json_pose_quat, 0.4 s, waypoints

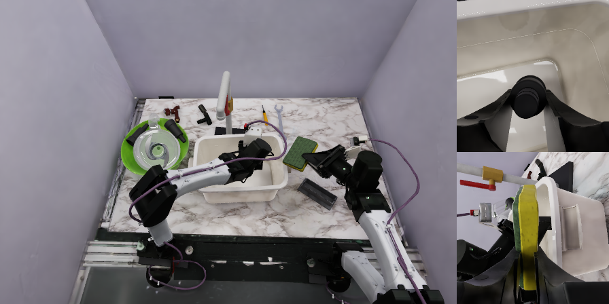R 286 -169 258, 79 57 -24, 3 -43 -90, 13. L 338 7 144, 80 -15 -58, -10 -99 11, 36. Camera -162 30 974, 53 8 -85, 10 -99 -3
{"right": {"position": [0.286, -0.169, 0.258], "rotation": [0.486, -0.755, 0.222, -0.380], "gripper": 0.013}, "left": {"position": [0.338, 0.007, 0.144], "rotation": [0.073, 0.887, -0.019, 0.455], "gripper": 0.036}}

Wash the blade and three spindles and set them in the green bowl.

{"right": {"position": [0.296, -0.136, 0.279], "rotation": [0.505, -0.756, 0.058, -0.414], "gripper": 0.000}, "left": {"position": [0.282, 0.031, 0.180], "rotation": [0.159, 0.885, 0.008, 0.438], "gripper": 0.000}}
